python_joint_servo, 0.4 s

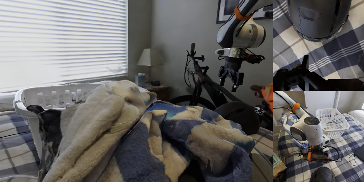R joints -35 21 -29 -116 17 141 -103, 281 -560 263, 6 -10 -99, -49 86 -11, 89. Camera 454 444 484, 30 -92 -25, -95 -31 1
arm.servo_j([-0.611, 0.363, -0.513, -2.028, 0.291, 2.468, -1.800])
arm.gripper.move(0.089)

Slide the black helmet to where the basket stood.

arm.servo_j([-0.736, 0.474, -0.492, -1.931, 0.386, 2.487, -1.925])
